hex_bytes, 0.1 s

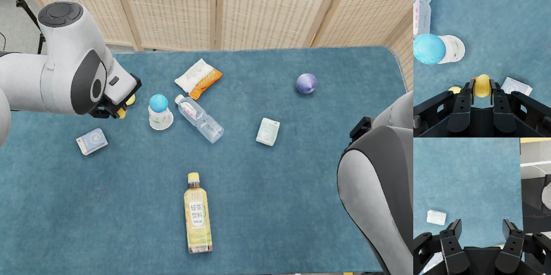R 259 519 145, 0 100 -1, -11 -1 -99, 60. L -228 686 360, 0 100 1, -59 1 -81, 20. Camera 836, 0 93 38, 100 0 0

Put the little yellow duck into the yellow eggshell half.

8008008008008008004B87BA7B98177FE7FF856FFF
